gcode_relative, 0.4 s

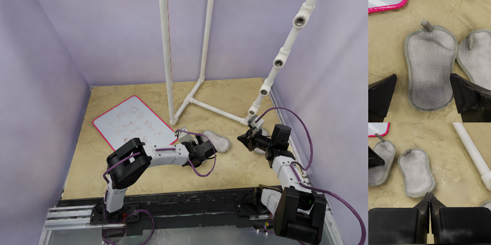R 277 -258 120, 70 62 -36, 66 -75 -2, 0. L 259 -40 35, 71 8 -70, 37 -88 28, 89. Camera -158 10 915, 56 -2 -83, -5 -100 -2

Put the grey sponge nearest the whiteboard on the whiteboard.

T2 G91 G1 X3.5 Y-8.7 Z-4.6 A2.1 B0.7 C0.0 S89.0
